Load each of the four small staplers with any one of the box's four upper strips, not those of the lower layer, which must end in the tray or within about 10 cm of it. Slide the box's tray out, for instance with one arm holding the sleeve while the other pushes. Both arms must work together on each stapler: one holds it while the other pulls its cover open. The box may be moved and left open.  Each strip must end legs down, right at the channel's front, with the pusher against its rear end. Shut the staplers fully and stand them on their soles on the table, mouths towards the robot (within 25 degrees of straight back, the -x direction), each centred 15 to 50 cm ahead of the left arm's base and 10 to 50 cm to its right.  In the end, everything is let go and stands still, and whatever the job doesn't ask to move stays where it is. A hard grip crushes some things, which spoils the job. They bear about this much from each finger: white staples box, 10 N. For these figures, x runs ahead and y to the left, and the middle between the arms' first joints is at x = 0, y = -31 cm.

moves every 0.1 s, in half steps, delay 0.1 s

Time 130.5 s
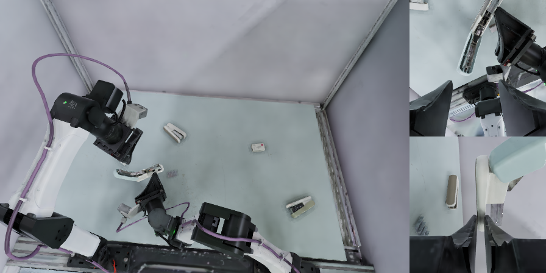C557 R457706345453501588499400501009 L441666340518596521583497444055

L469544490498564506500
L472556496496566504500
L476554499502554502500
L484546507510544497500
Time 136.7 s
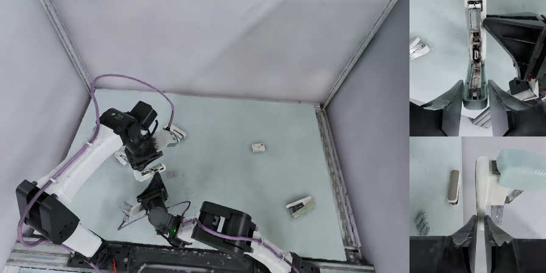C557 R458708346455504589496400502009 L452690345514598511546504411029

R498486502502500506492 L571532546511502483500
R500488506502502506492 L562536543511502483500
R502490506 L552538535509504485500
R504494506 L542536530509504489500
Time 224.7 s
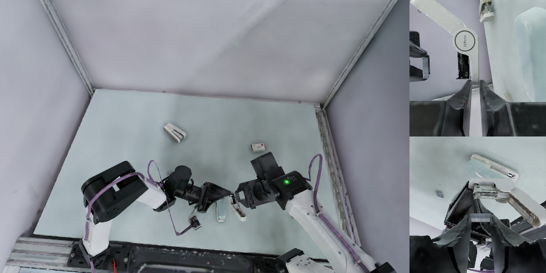C557 R533699321484595527526531408024 L526710326595520476485597519008

R501532510498502492490
R505532510496500492490
R504532508496500492490
R504526508496500494490
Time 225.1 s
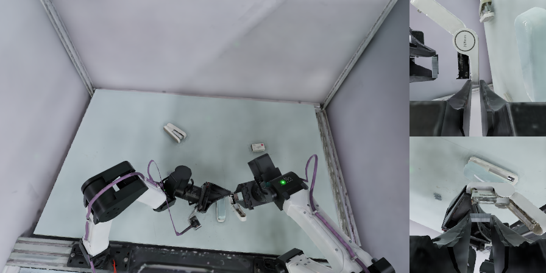C557 R532701322484595527526530408024 L526710326595520476485597519008

R506522508498500494490
R506516508498500494490
R506516508498500494490
R506516506498500494490
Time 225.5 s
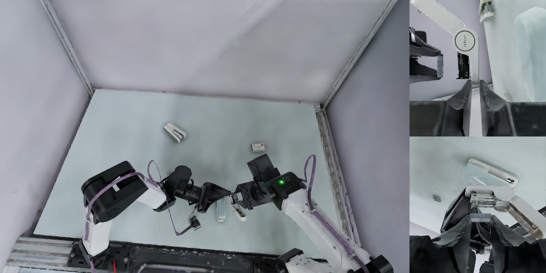C557 R532702322485595526526530408024 L526710326595520476485597519008

R506516506498500494490
R506514506
R506508504
R504504502
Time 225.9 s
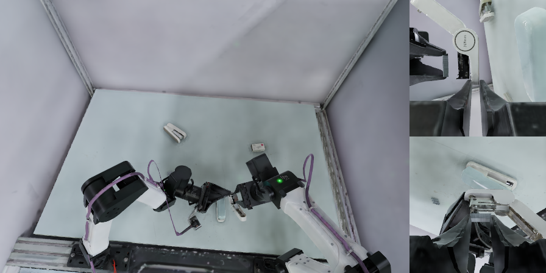C557 R532704322486596525526528408024 L526710326595520476485597519008

hold
hold
hold
hold
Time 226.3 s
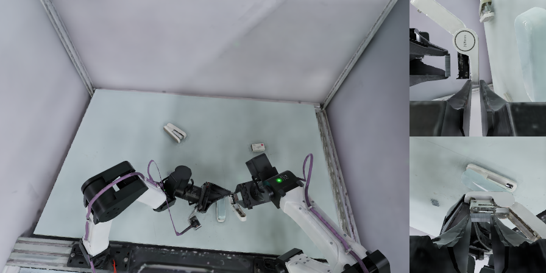C557 R533704322487596525527528408024 L526710326595520476485597519008

hold
R500506498496498494490
R502512498493496490490
R502512500491496490490
R498506502496498494490
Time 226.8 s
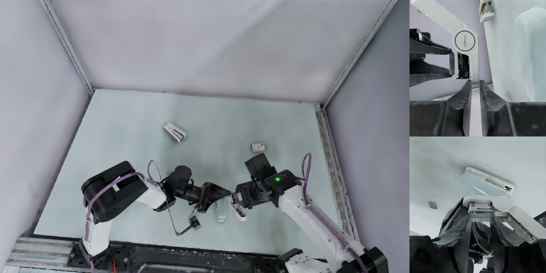C557 R533706323489597523528526408024 L526710326595520476485597519008

R492498504
R492494502
R492494502
R494494502
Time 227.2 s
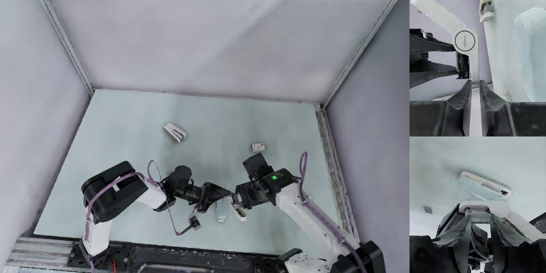C557 R534708322491597522530523407024 L526711326595520476484597519008

R494494502
R494494504
R494494502
R494494502
R494494504
R496494504
R496494504
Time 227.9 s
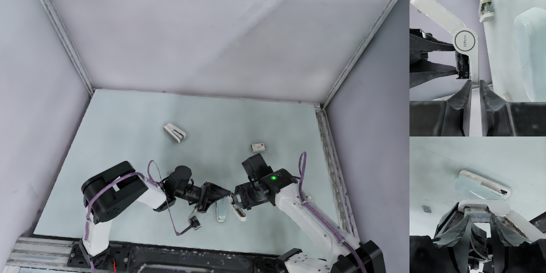C557 R533708322491597522531523408024 L526711326595520476484597519008

R496494504
R498494504
R498494504
R500496504
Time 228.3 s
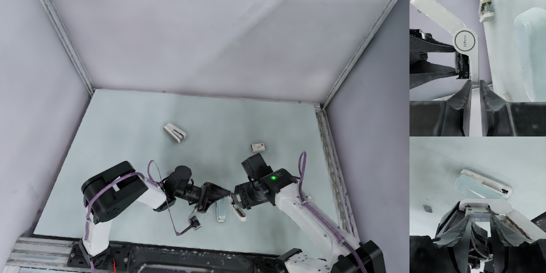C557 R533707322491597522530524408024 L526711326595520476484597519008

hold
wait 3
R498502498
R496502496
R494502494
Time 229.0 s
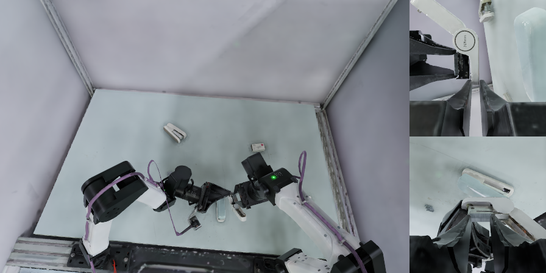C557 R533707323491597522529524408024 L526711326595520476484597519008

R492502494
R492502496
R494502496
R496504498
